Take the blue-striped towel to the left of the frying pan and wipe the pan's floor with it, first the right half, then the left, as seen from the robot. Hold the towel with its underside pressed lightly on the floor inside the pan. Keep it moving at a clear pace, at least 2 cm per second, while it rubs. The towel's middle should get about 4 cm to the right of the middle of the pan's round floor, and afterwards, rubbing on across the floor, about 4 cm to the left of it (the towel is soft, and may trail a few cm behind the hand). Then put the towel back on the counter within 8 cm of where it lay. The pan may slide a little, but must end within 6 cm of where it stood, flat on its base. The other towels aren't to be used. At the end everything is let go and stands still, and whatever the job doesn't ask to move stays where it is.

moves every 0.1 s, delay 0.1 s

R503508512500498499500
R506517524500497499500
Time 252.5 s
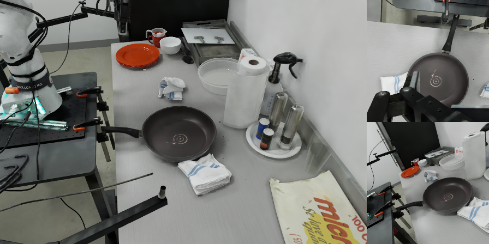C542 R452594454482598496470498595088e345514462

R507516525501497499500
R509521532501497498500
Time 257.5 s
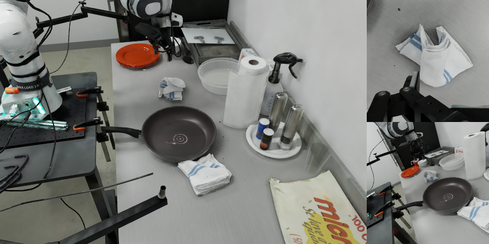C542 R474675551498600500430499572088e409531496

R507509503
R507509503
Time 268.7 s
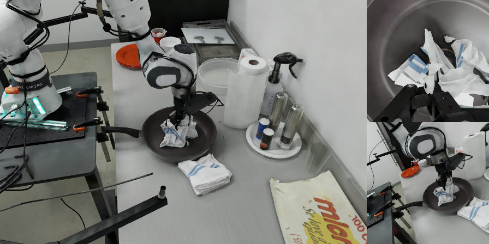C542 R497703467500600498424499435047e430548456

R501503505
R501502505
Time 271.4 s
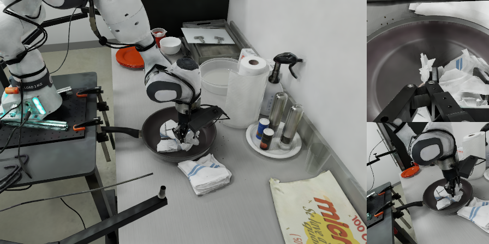C542 R502705449503600502424503435047e430552445

R484499508498499503490
R484498515498498503490
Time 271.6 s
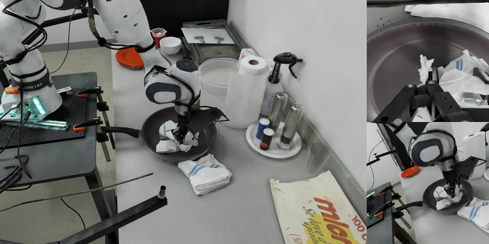C542 R501706450502600502425503434047e430552445

R483497519497499502490
R482496522497500502490
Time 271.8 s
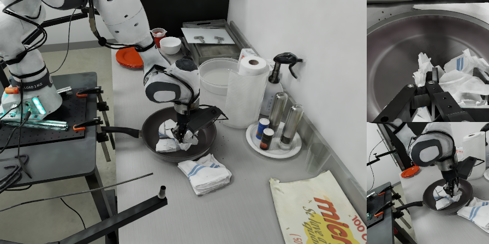C542 R501706453502600503425503433047e430552446

R482494522496500502490
R484493520496501502490
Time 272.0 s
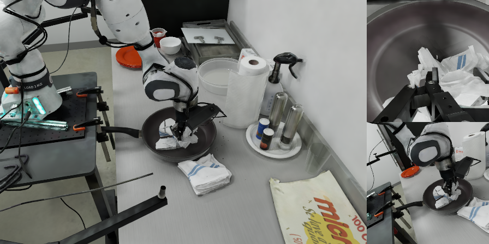C542 R499707458501600504426503433047e430551448

R485491518496501501490
R487491516496501501490
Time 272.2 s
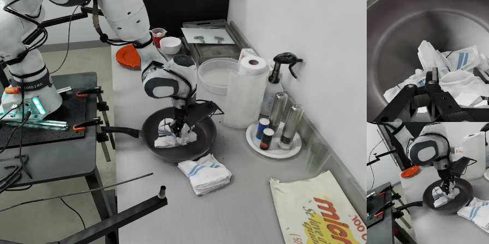C542 R497707462500600504426503433047e430551450

R488490516495501500490
R488491517495501500490
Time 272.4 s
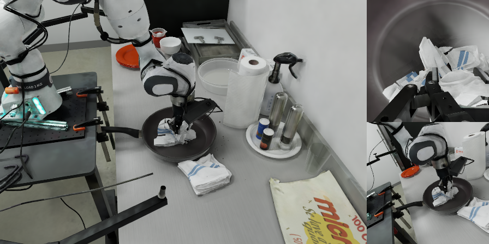C542 R496707466500600504426503433047e431550451

R488491517495501500490
R488491517495501500490
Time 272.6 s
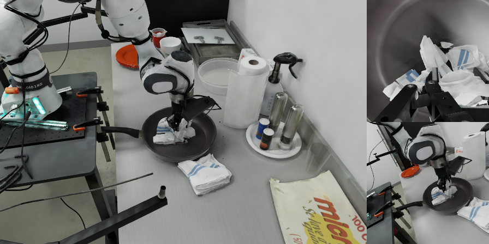C542 R495707470500600504426503433047e431550453

R488491516495501500490
R488491516495501500490
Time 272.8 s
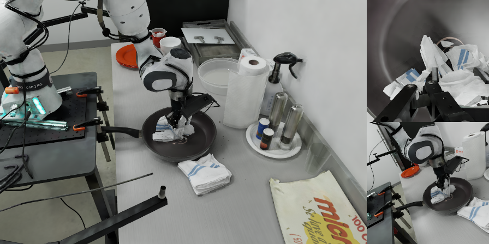C542 R494707473500600504425503433047e431550456

R490491508495500500490
R491492507495500500490
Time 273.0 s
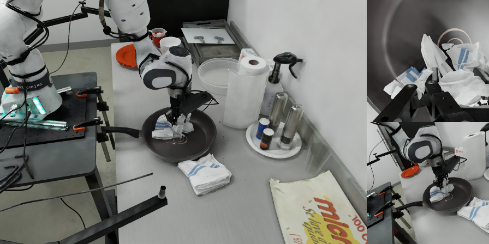C542 R493707477500600504425503433047e431549457

R491492505495501500490
R491492505495501500490
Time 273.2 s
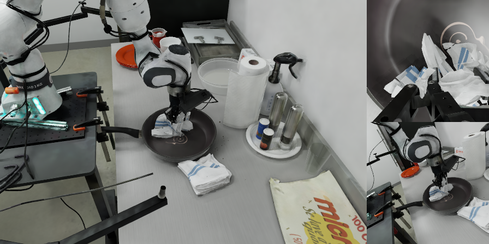C542 R493707479500600504425503433047e431549459

R491492502495500500490
R492492502495500500490
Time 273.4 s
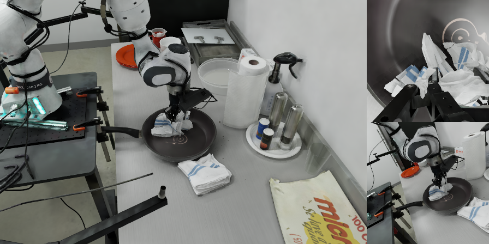C542 R492707480500600504425503433047e431549459

R491494503495501500490
R491494504496501500490
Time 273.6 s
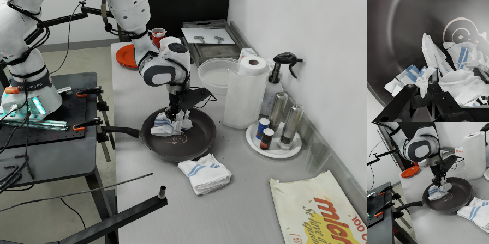C542 R492707481500600504426502433047e432549460

R491495505496501500490
R491495506496501500490
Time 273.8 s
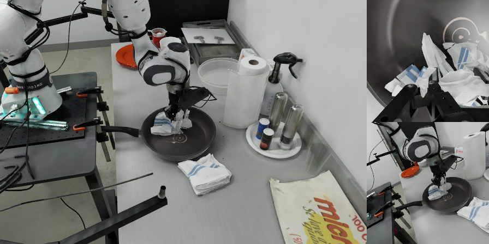C542 R492707482500600503425502433047e432549461

R491495504496501500490
R492494501496500500490
